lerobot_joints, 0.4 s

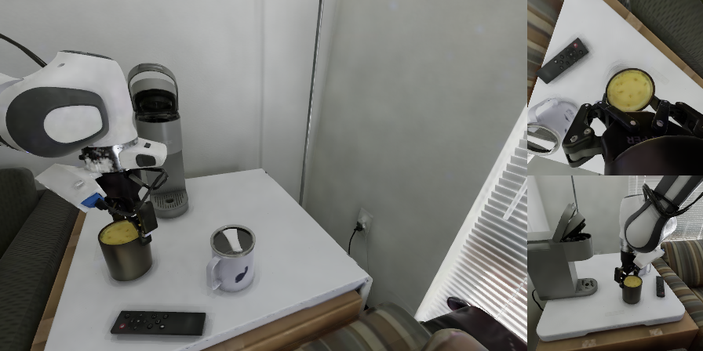R joints 15 42 -2 -107 4 150 9, 617 137 79, 0 0 -100, 1 100 0, 87. Camera 408 -302 442, 77 46 -45, 54 -84 5
{"j1.pos": 14.9, "j2.pos": 42.2, "j3.pos": -2.3, "j4.pos": -107.0, "j5.pos": 4.5, "j6.pos": 150.1, "j7.pos": 8.7, "grip.pos": 99}

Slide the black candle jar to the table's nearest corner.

{"j1.pos": 14.9, "j2.pos": 36.6, "j3.pos": -2.7, "j4.pos": -111.5, "j5.pos": 4.2, "j6.pos": 148.9, "j7.pos": 8.5, "grip.pos": 53}
